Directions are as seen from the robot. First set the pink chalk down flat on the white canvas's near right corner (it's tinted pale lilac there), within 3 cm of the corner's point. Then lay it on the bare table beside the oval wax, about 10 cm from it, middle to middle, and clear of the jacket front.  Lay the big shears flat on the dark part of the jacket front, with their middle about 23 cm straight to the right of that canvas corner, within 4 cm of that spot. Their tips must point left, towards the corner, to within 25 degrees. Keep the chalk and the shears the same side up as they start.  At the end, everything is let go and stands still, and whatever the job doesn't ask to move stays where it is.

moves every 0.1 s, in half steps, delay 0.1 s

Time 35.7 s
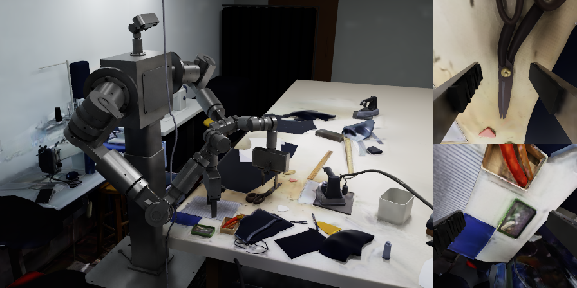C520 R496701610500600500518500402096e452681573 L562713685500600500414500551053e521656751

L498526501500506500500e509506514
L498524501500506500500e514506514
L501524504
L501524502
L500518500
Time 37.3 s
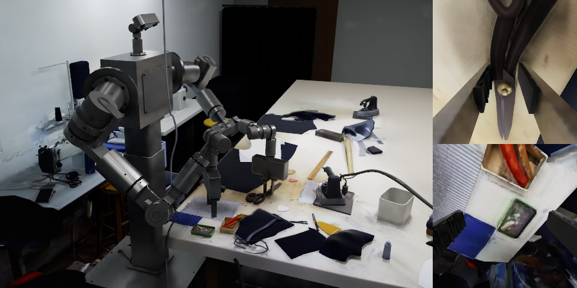C520 R496701610500600500518500402096e452681573 L561720685500600500416500554027e523658754

L499476498
L499476498
L502476499
L502476499e519488506
L499476498e519488506
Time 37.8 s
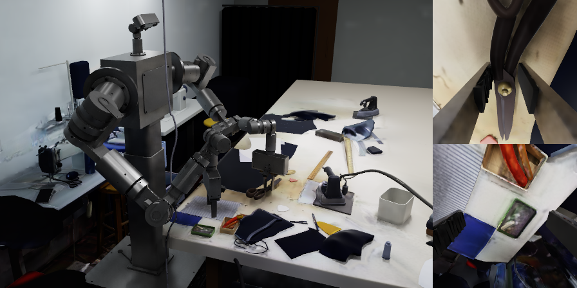C520 R496701610500600500518500402096e452681573 L561714685499600500416500554027e524656754

L503476501
L502476499
L502476499
L500476500
L499476498
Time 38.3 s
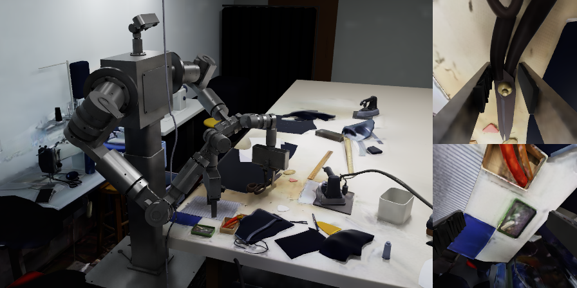C520 R496701610500600500518500402096e452681573 L561707686500600500416500554027e527654754

L501486497e514490503
Le511494507
hold
hold
hold
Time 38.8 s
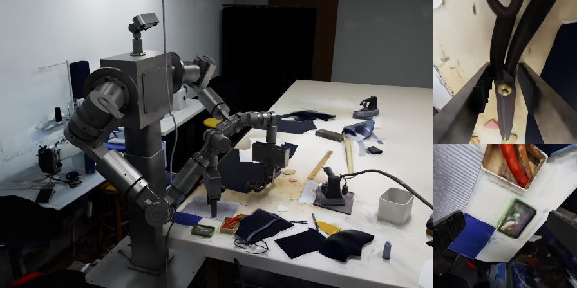C520 R496701610500600500518500402096e452681573 L561706685500600500416500554027e529654755

L496500501e501504502
L488502509500496500490e500512511
L476504517498492501490e499526520
L465504526498490501490e498536529
L453508536500488500490e496542537
L445510543500488500490e495548544
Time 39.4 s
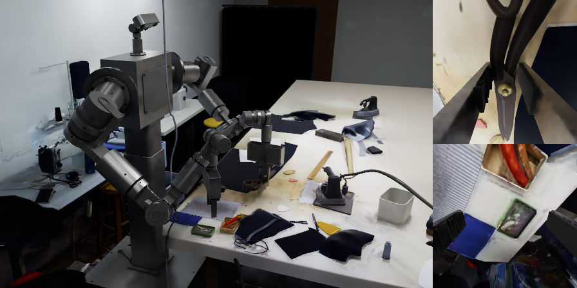C520 R496701610500600500518500402096e452681573 L553706691500600499412500547027e528661761

L436510553500486500490e490552550
L429512564500486500490e488556555
L426512571501488502490e486554560
L422512577501488502490e484550561
L425510580500490500490e484546561
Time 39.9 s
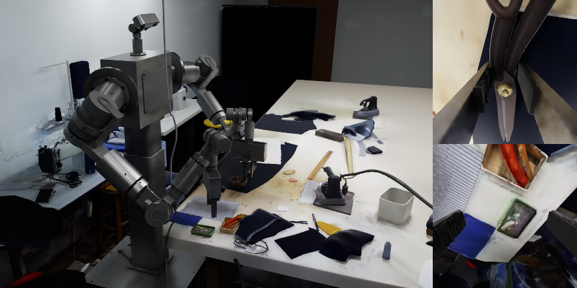C520 R496701610500600500518500402096e452681573 L534708709499600499406500535027e525674775

L430508578502492499490e484540557
L439506573502494499490e483534548
L450504561500496500490e485526541
L462504548501496502490e490518531
L480502526e493510517
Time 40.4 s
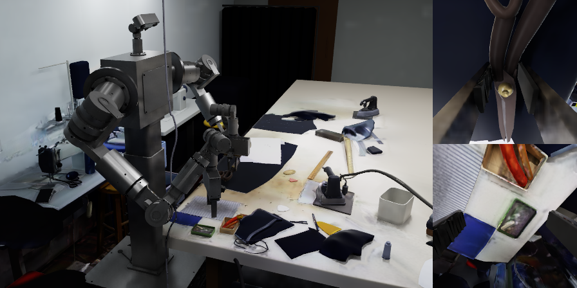C520 R496701610500600500518500402096e452681573 L518709727500600500404500529027e522682787

L493502509e498504505
hold
hold
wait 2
L500512500
L500524500
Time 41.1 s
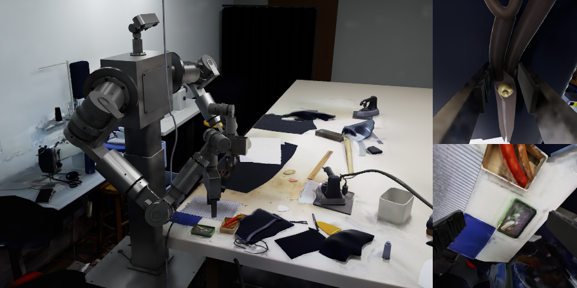C520 R496701610500600500518500402096e452681573 L517710728499600500404499529027e521684790

L501516502
L501516502
L500524500
L501514502e482510504
L501514502e480510503
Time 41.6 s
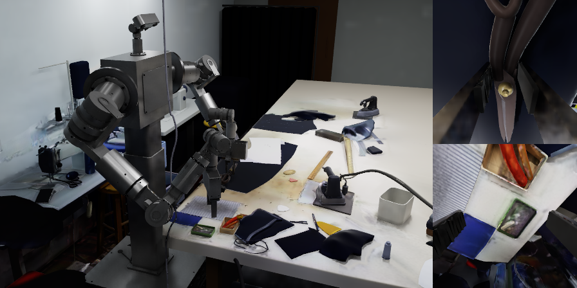C520 R496701610500600500518500402096e452681573 L518715728500600500404500529027e520685793

L497524499
L498522501
L501514502
L501506502500500500523
L500502500500500500523
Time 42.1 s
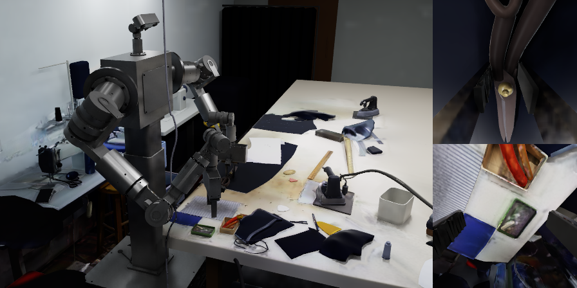C520 R496701610500600500518500402096e452681573 L517719728499600500404499529037e518687795

L500500500500500500512
hold
hold
hold
L500490500500500500508
L500480500500500500508
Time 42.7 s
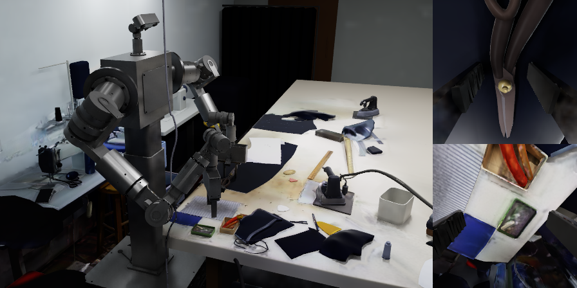C520 R496701610500600500518500402096e452681573 L517719728499600500404499529055e517687794

L499476498500500500510
L499476498500500500508e489500481
L501476497500500500509e487500481
L499478498500500500508
L499478498499500498509
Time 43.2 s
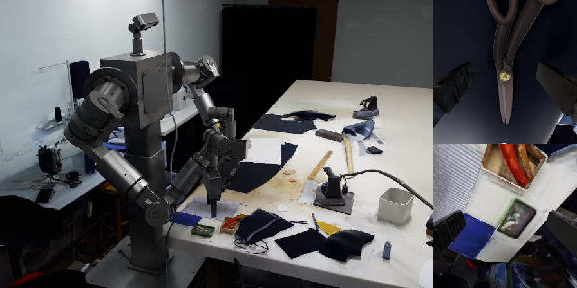C520 R496701610500600500518500402096e452681573 L518712728500600501404499529072e516686790

L499476498500500500508
L500476500500500500510
L499476498498500501508
L499476498498500501509
L500476500500500500508
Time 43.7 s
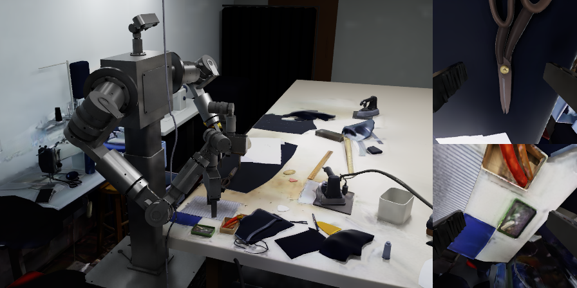C520 R496701610500600500518500402096e452681573 L517706728500600500404500529093e517684786

L500488500
hold
hold
hold
hold
